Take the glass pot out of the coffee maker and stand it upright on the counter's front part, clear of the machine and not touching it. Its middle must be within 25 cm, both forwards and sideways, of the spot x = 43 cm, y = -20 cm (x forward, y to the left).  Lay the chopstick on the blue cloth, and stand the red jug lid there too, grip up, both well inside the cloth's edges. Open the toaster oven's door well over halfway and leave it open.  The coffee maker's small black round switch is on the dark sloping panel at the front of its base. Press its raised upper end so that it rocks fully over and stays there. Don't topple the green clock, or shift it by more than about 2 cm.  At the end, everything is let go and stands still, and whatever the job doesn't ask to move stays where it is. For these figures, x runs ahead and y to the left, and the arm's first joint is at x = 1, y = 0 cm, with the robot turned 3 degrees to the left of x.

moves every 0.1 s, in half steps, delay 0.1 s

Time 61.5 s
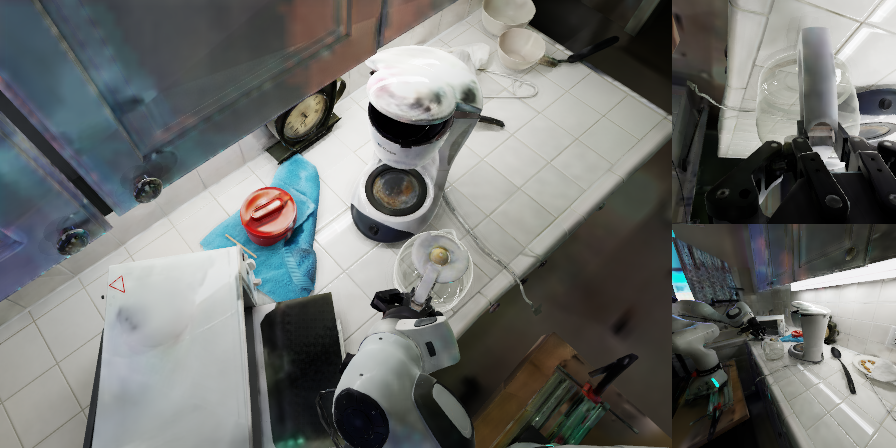C563 R541701314535569563413499549028e572638168

hold
hold
hold
hold
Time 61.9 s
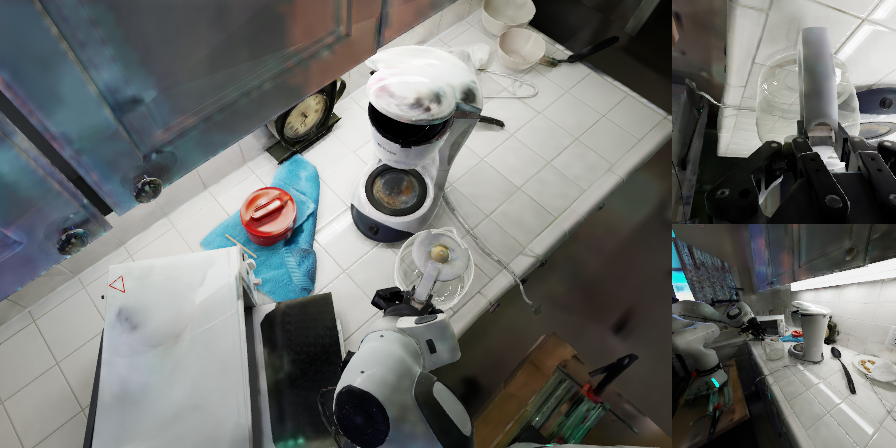C563 R541701315535569563413499549028e571638168

hold
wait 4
R498502498498502500518
R498502498498502500518
R498502498498502500518
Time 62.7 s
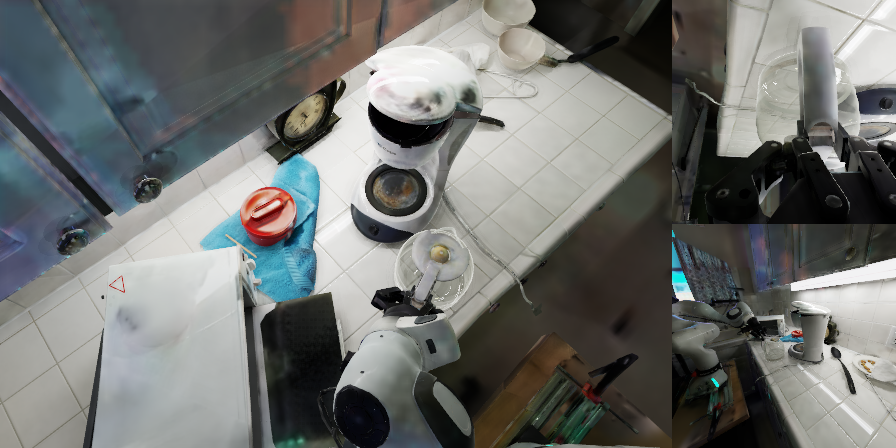C563 R541701315535569564413499549032e571638168

R500502498498502500511
R505504497
R507504497
R505504497
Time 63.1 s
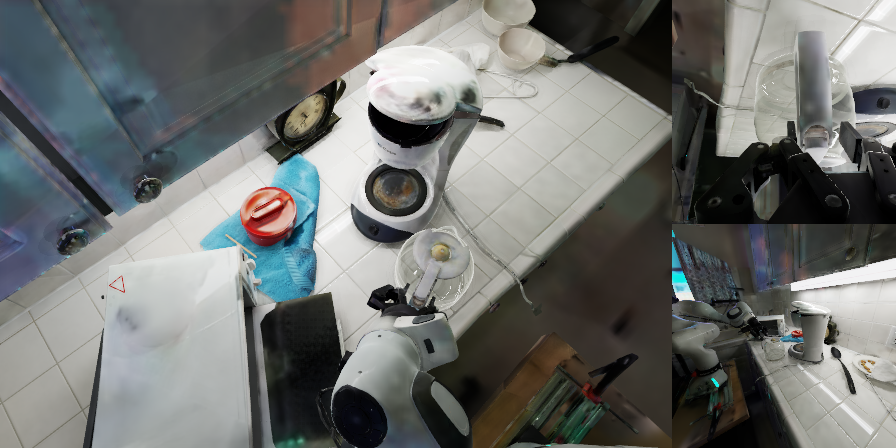C563 R541701315535569563413499549046e570638169

R502502498
hold
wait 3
R488472479495490495500
R477442461489482492500
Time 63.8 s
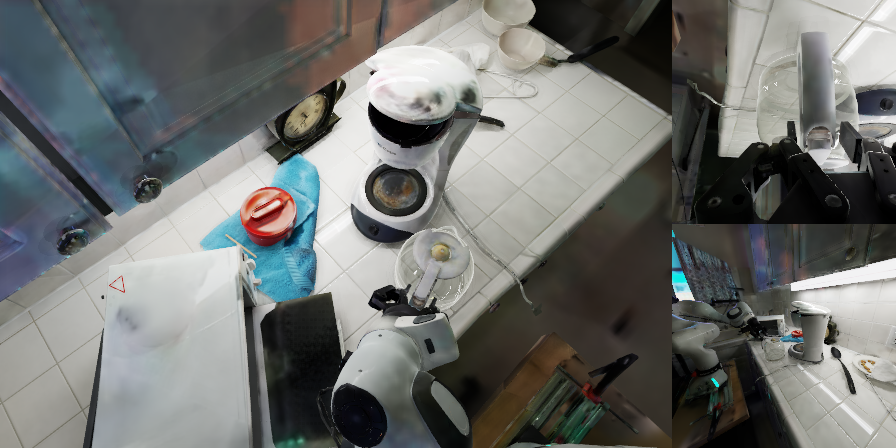C563 R541701315536569563413500549046e571638168

R465432460482468488500
R458432467476460489500
R460450486471454490500
R465470501467454491500
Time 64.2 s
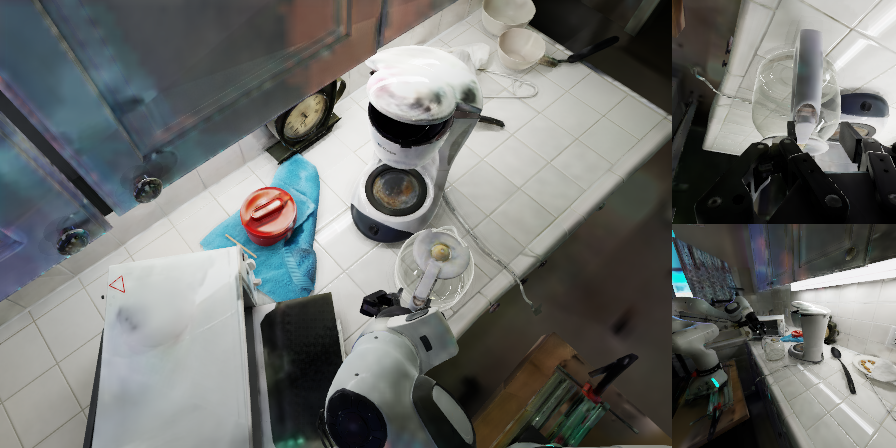C563 R536692311531573561407508537046e576635169

R465488513465454493500
R463498519462452494500
R458504524462450494500
R455506532464450497500
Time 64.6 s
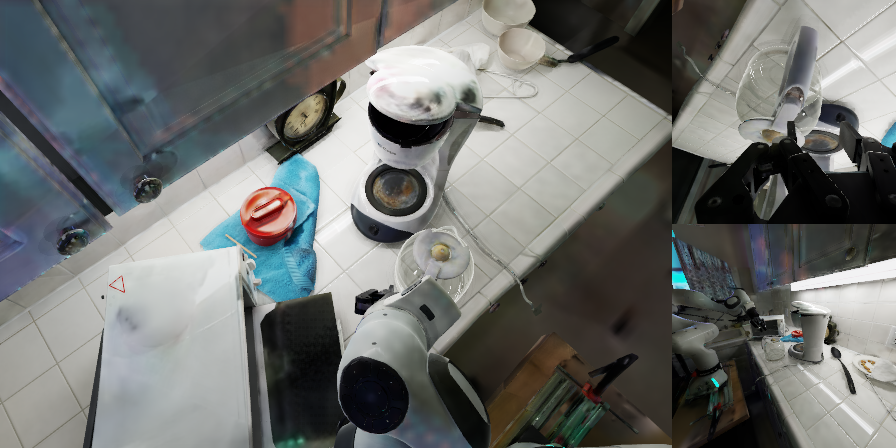C563 R532688312522581555402516514046e579625174

R452508535464448497500
R450508537465448499500
R449508541467448499500
R450508543468448498500
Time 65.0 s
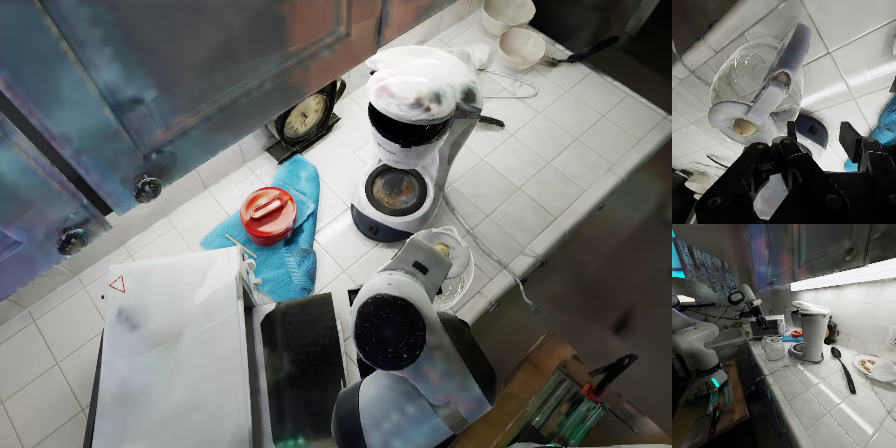C563 R527687316512589544403519488046e580612186

R450510543470446498500
R450512545472446496500
R452518547474446497500
R454522548475446495500
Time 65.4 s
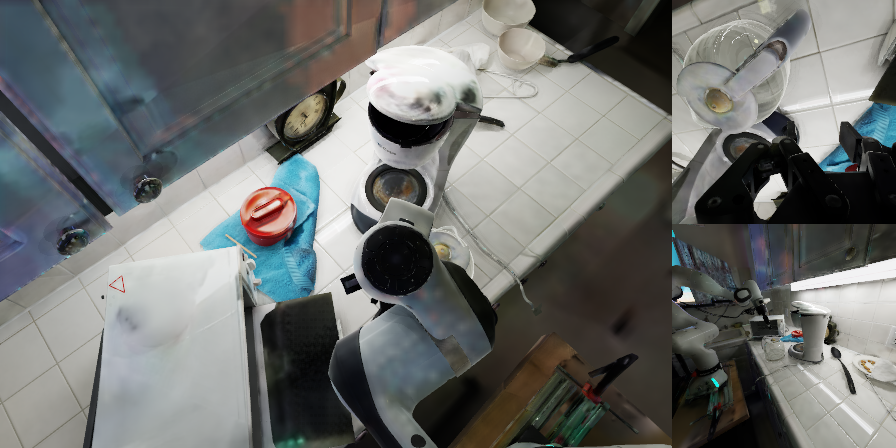C563 R522687322504595532409517461046e581601201

R457528550479446494500
R461534551481446492500
R465542552486448489500
R468548555490450488500
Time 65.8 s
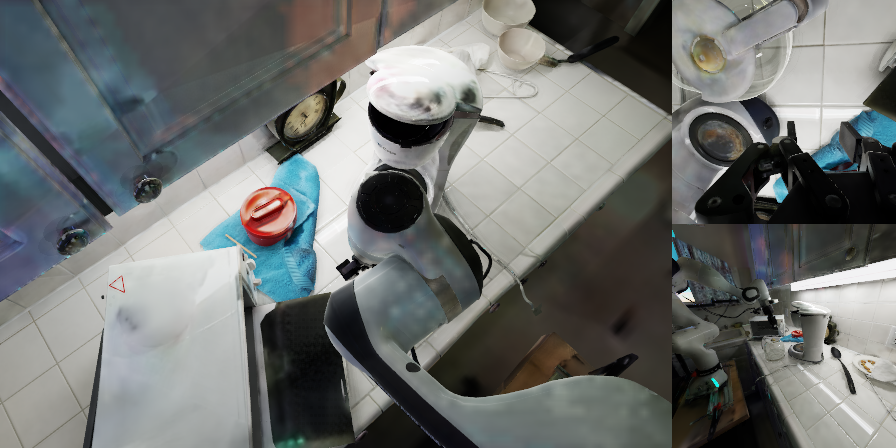C563 R519690330501597523423515438046e580595217

R474556556497456485500
R476562556504460482500
R477566551510468482500
R477562542512474482500
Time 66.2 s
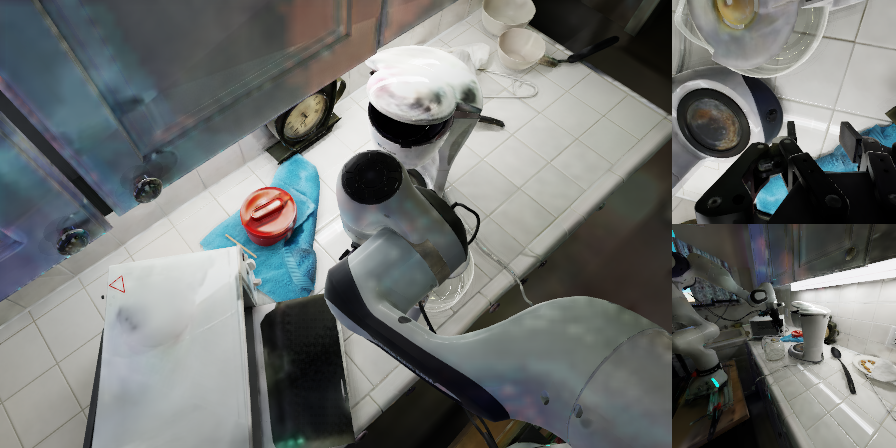C563 R519697339506597522438521424046e580592232

R477554532513482484500
R474538517510488492500
R473530511509492494500
R474526509509494494500
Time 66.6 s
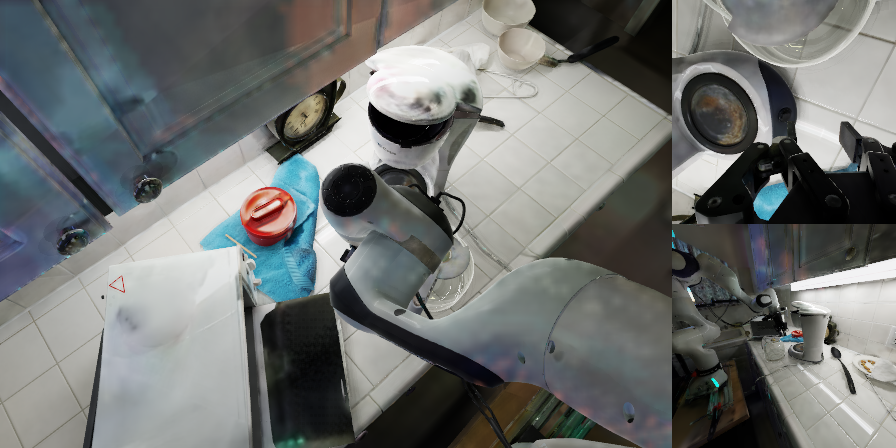C563 R519704345514595526448530420046e579592243

R476524509511496494500
R476526505509496494500
R477526501507496495500
R477524501507496495500
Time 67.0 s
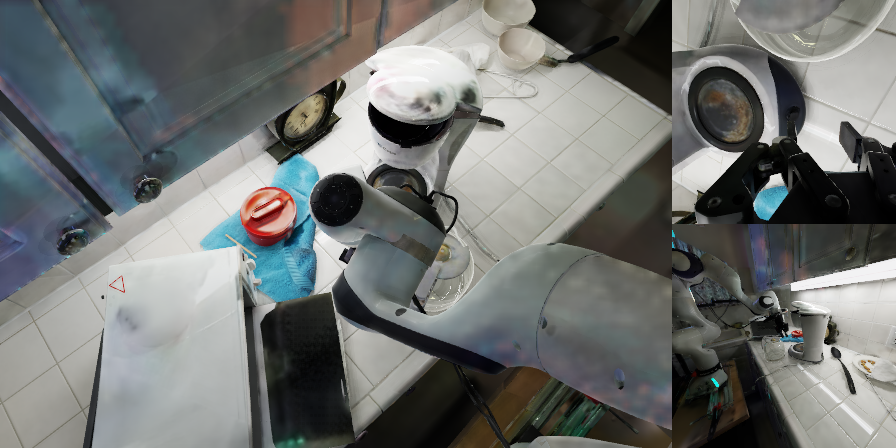C563 R519706348518593531452536420046e579592248

R478524500507496495500
R478520496505498497500
R480516490
R478510487
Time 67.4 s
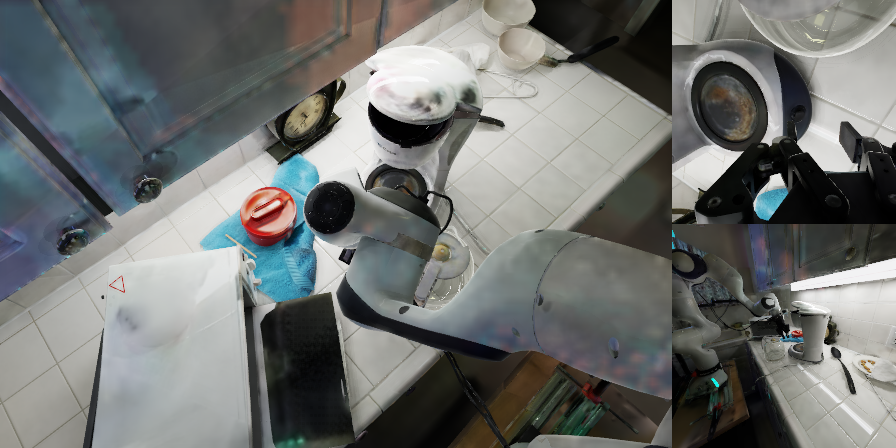C563 R519709350520592534454539420046e580593252

R478506485
R481504484
R481506482
R485506485
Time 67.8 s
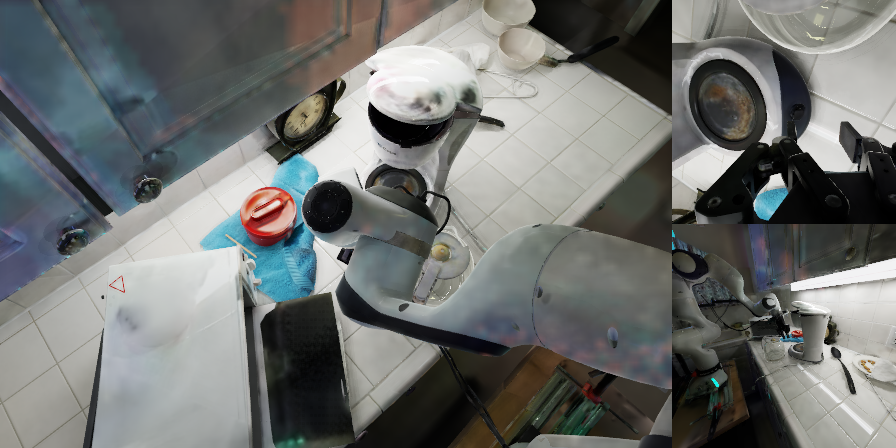C563 R518709350520592534454539420046e580593254

R492504488
R497504493
R503504496
R502504498
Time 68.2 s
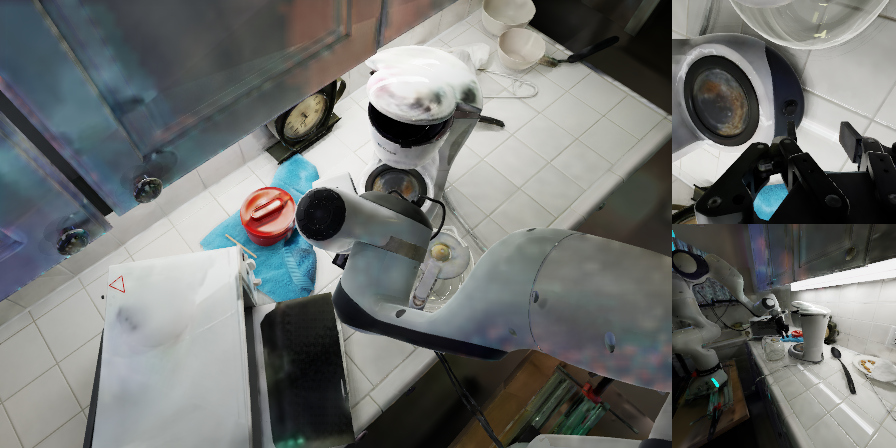C563 R516709348520592534454540421046e580593254

R502502498
hold
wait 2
R505516507502498500460
R507532514502496500460
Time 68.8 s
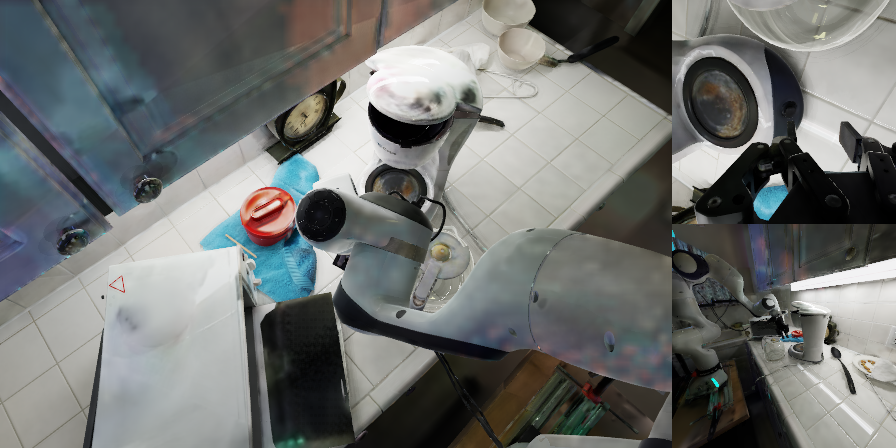C563 R517710348520592534454540421044e580593254

R508546520500496500460
R507558524499496504467
R505558527497496505477
R502556529496496507486
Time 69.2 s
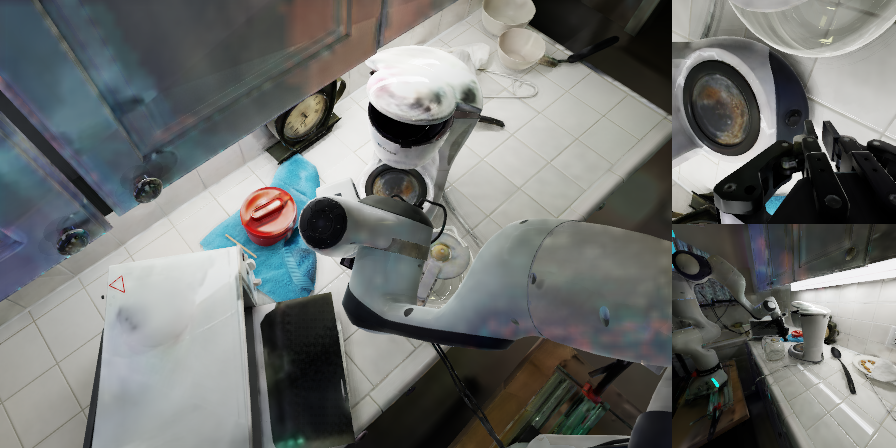C563 R519715350522590536456543421009e581594259

R498538522496496507500
R495522524499498506500
R493510525499498506500
R494502527
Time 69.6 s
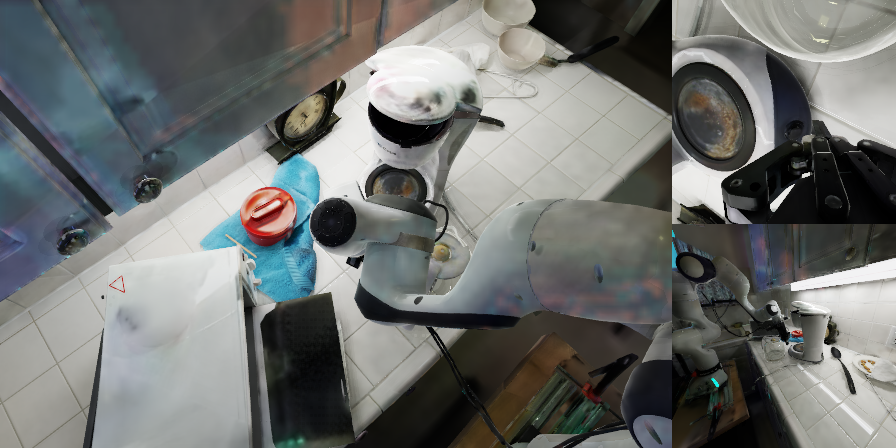C563 R521721353521591535457541419000e583596266

R498500530
R500502531
R502502529
R499502526
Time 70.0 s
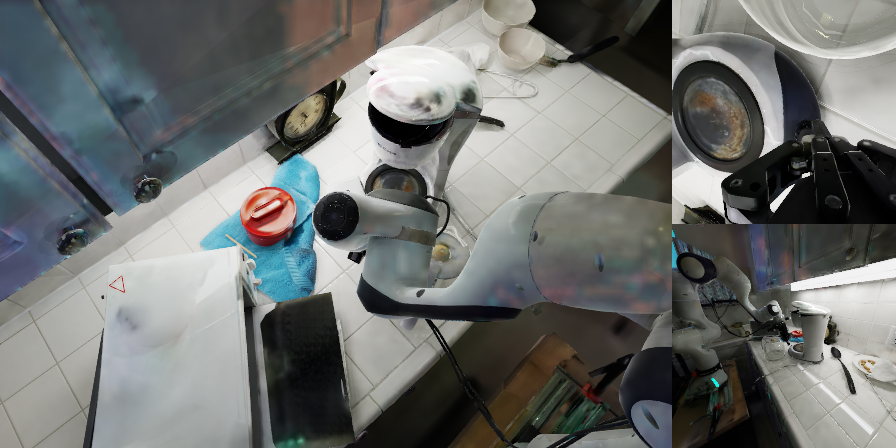C563 R522721355521591535457541420000e584596268

R499502524
R499502526
R497502524
R498502522
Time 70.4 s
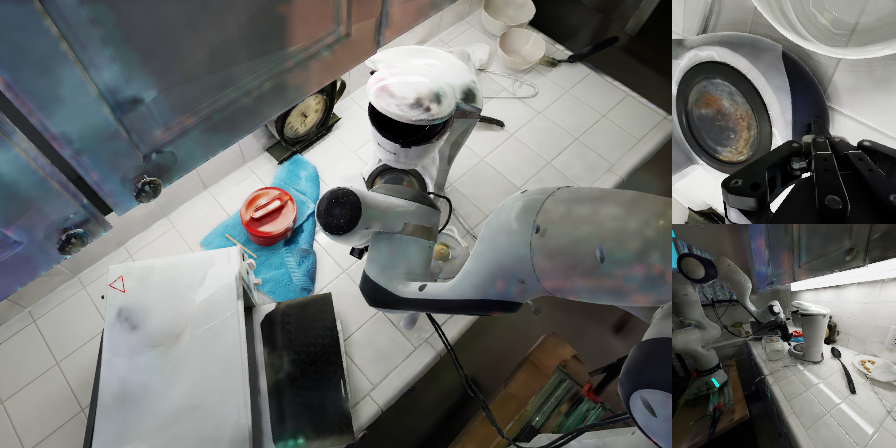C563 R523721357521591535456541420000e584597269

R496502518
R497504516
R495502513
R496502511
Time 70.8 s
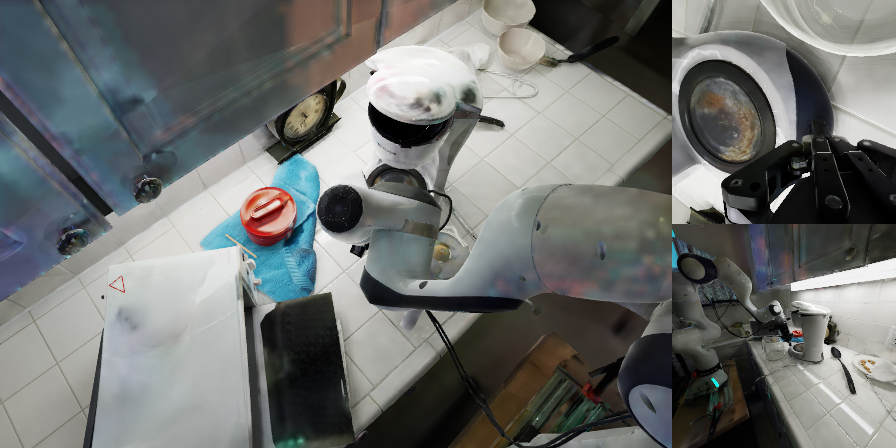C563 R523721358521591535456541420000e585597270

R496504511
R498504508
R499504506
R499506504
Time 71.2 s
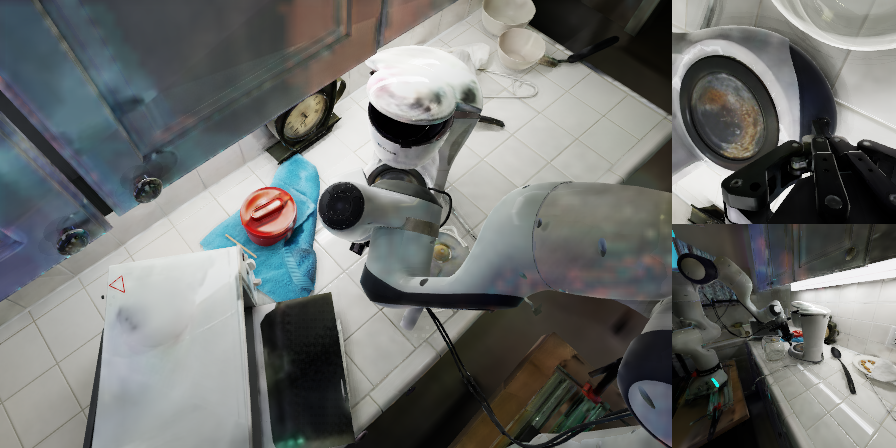C563 R523721360520591536456541420000e585597270

R500506500
R500506498
R500506498
R500506498
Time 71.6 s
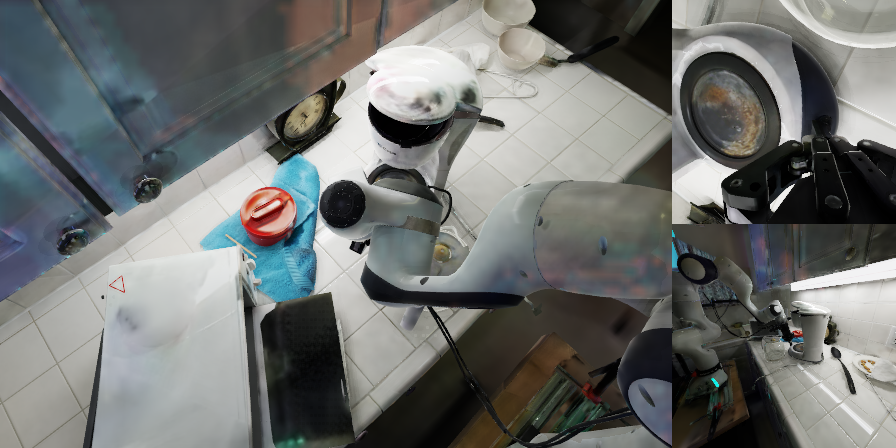C563 R522721360519591536457540419000e585597270

R502506498
R500506498
R502506498
R502506498
R495498485
R487488473
R480472457
R473458441
R470432428
R475412423
R490424439507502493500
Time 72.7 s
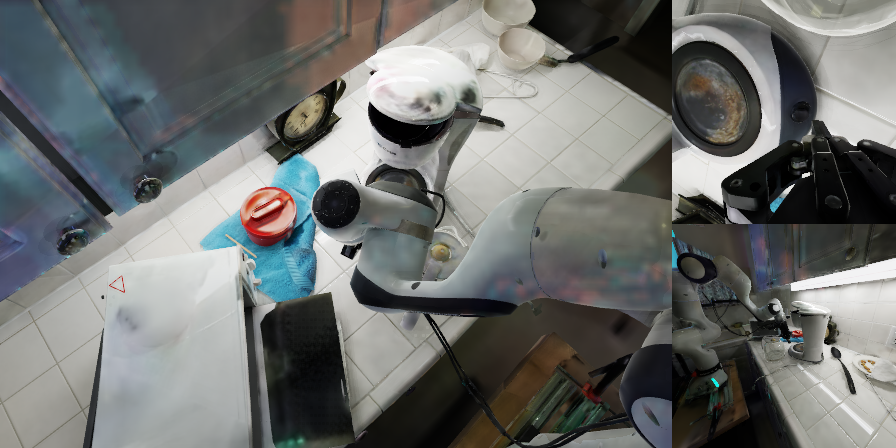C563 R517718355515593532456536418000e584596267

R509444455508502491500
R521468468506504489500
R522484474504504493500
R517490479501504494500
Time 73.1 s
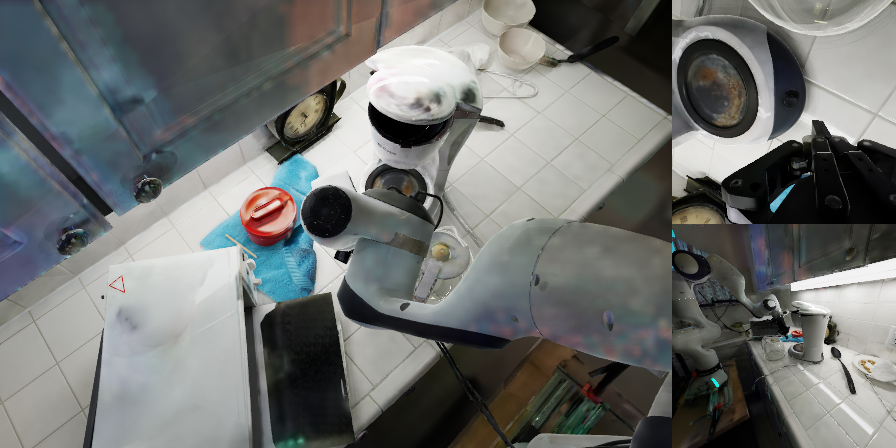C563 R515711351516592535457539418000e581594257

R512490480501504494500
R511488484501504494500
R509486487503502495500
R506490491
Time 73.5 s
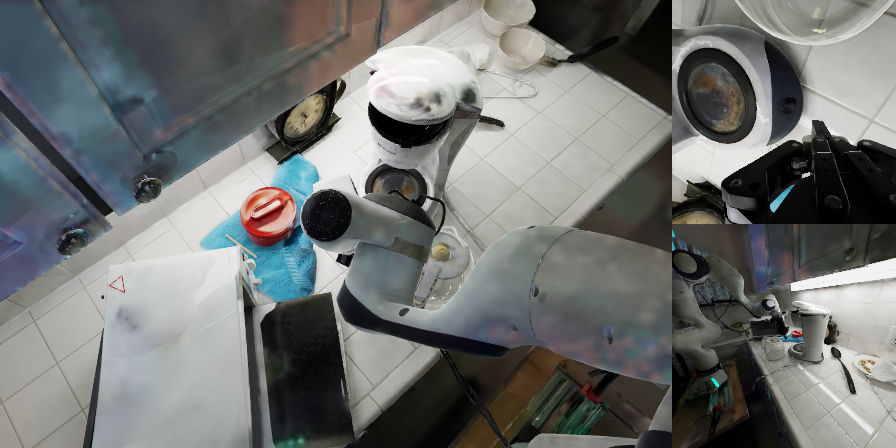C563 R516711349518592535457539419000e580593254

R503494496
hold
hold
R497504504
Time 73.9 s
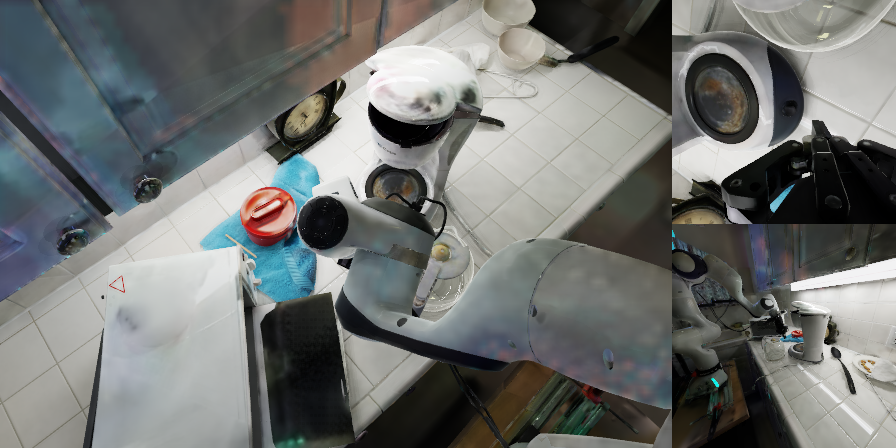C563 R517709348520591536457541419000e579593251

R497504504
R496504501
R494504501
R494504501
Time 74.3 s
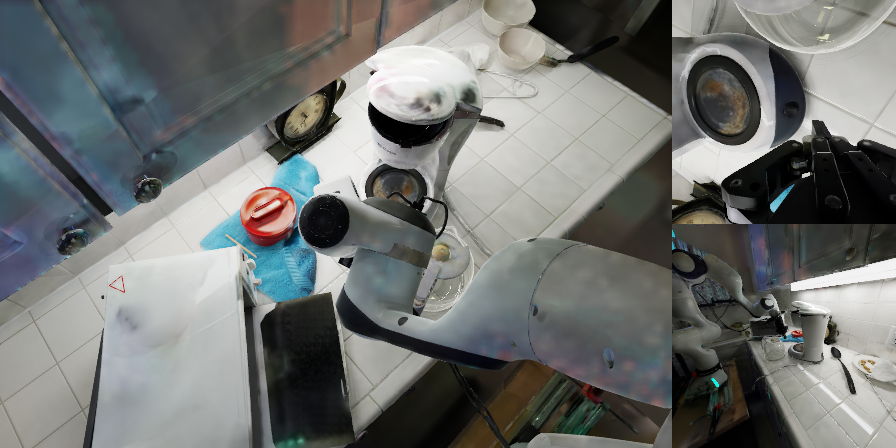C563 R517709348520591536457541420000e579593251

R494504501
R494502501
R493500503
R493498503
R495498503
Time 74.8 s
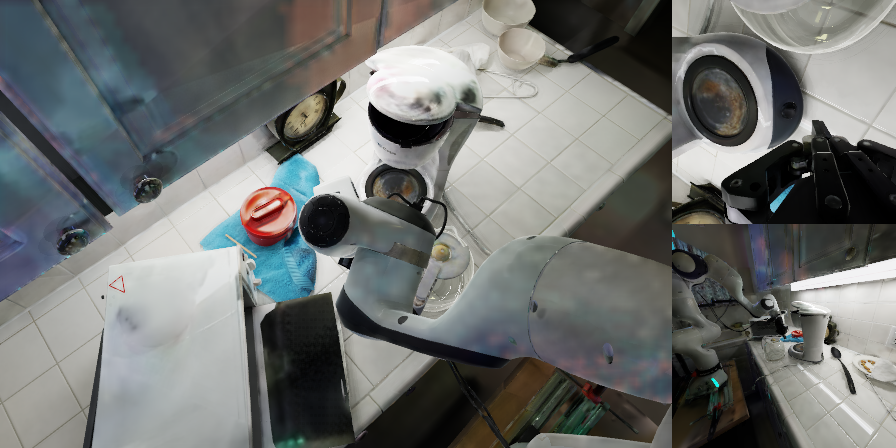C563 R517710348519591535457540419000e579593252

R497498504
hold
hold
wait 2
R498492481500500500540
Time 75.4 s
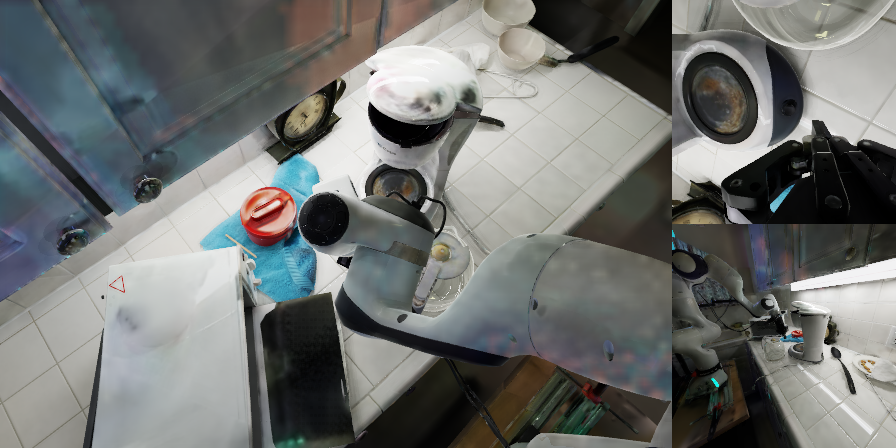C563 R516710348519592535457540419000e580593252

R495486466500500500540
R493480456500500500540
R498480461502502498540
R506478462505502497540
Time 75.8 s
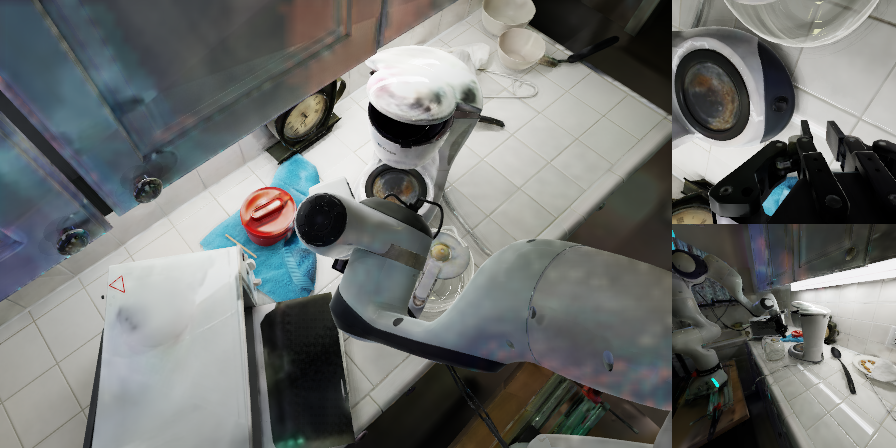C563 R514709345517592534457538418026e579593250

R512482464503502496540
R513484464503502496540
R515486468503504496539
R514486470503504496530
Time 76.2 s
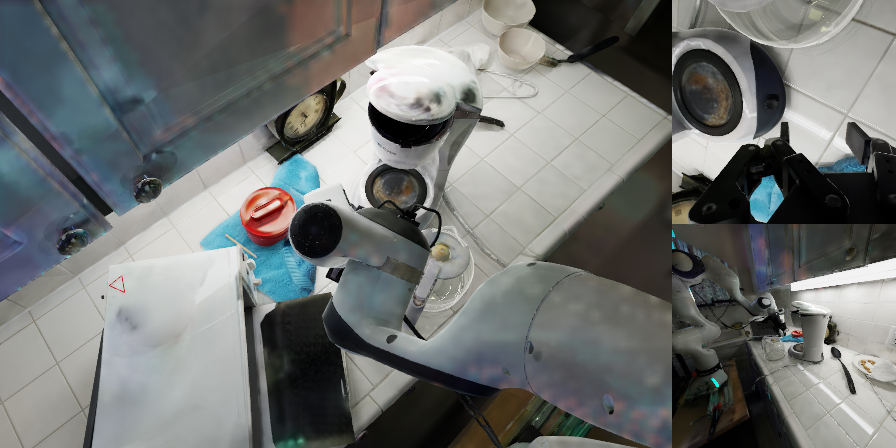C563 R513707341517592535457539418062e578592245

R516486471503504496521
R516486471501504496512
R517488475
R518490481
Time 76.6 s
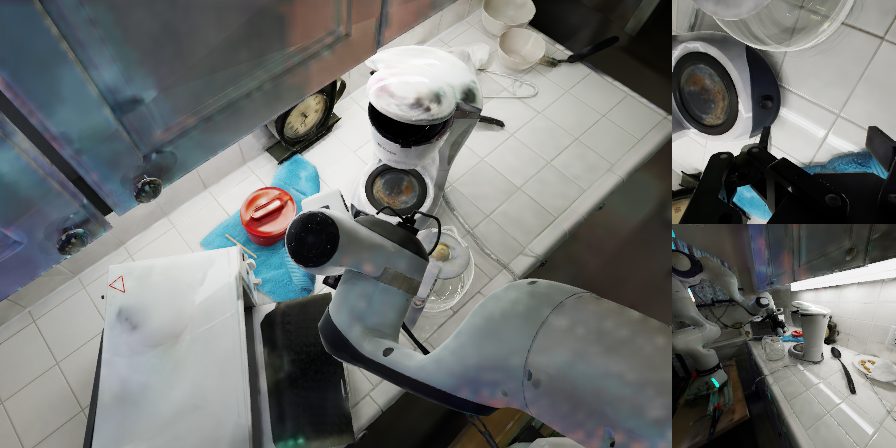C563 R512706338517592535457539418088e577592241

R517492487
R518494489
R518496489
R516496491
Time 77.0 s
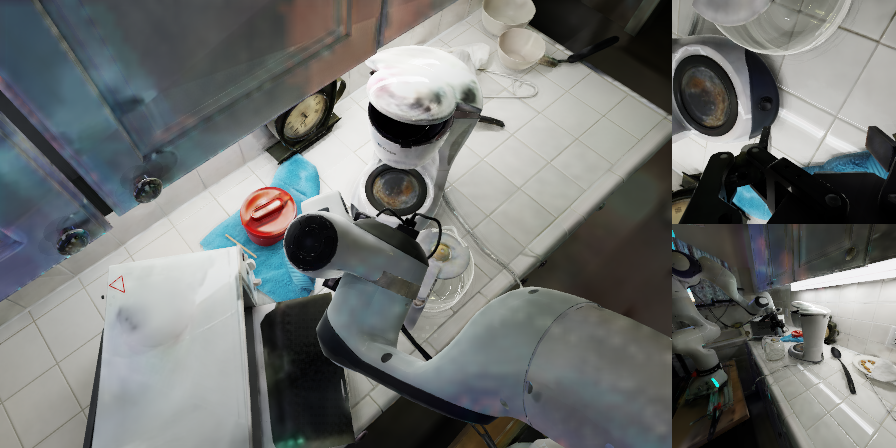C563 R513705337518592535457539419088e577592239

R509496494
R505496497
hold
hold
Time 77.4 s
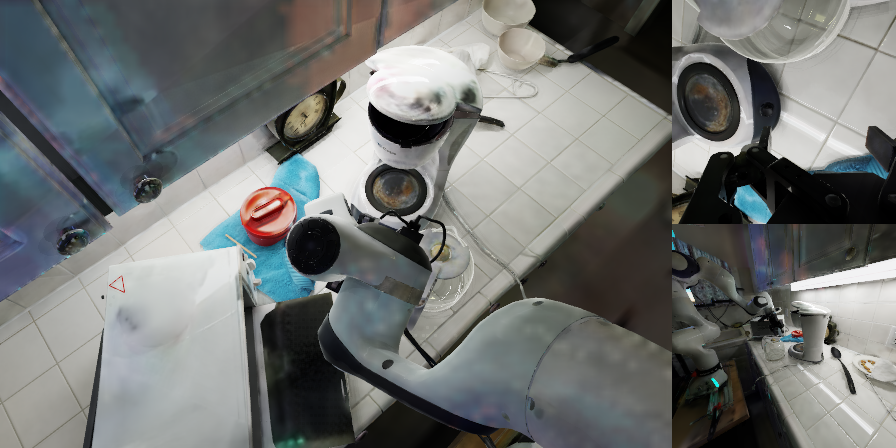C563 R514704336520592535457540419088e577592237

hold
hold
hold
R498504500
R498504500
R498504500
R496502499
R496502499
R496502501
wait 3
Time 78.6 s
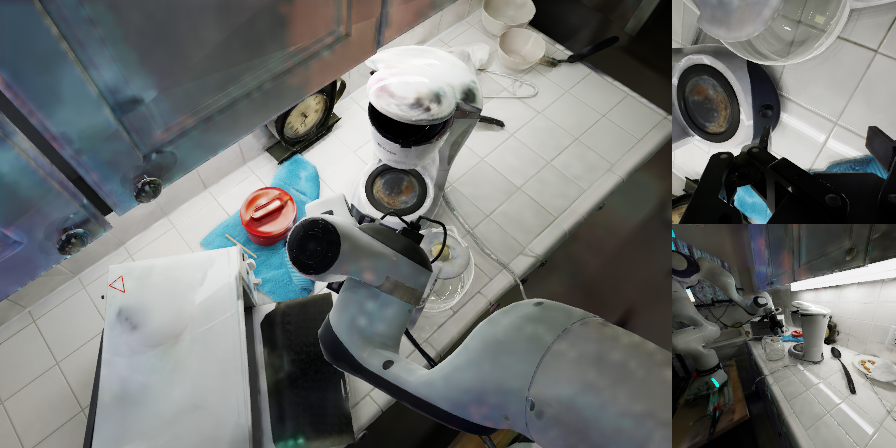C563 R515705336520592535457540419088e577592236

R498498502
R498496502
R498498502
hold
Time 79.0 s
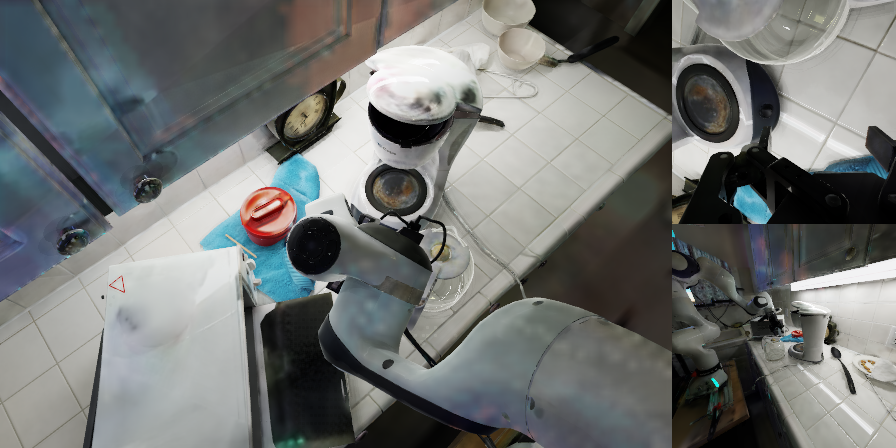C563 R514705336520592535457540419088e577592237

hold
hold
hold
hold
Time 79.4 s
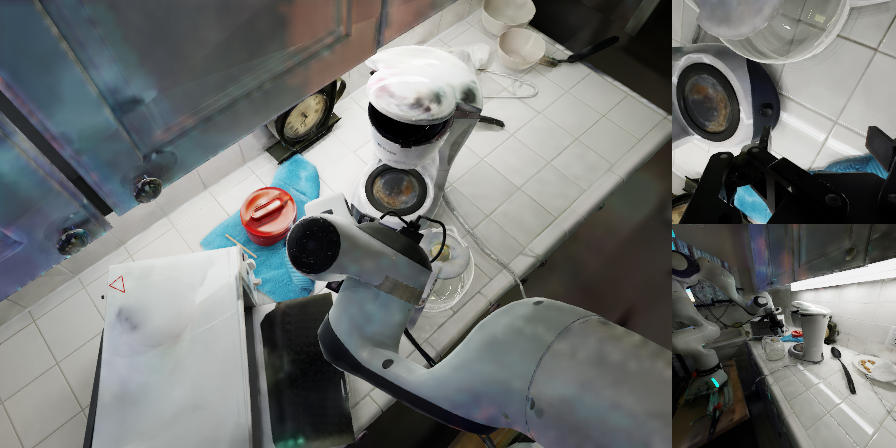C563 R514705336519592535457540419088e577592237

done
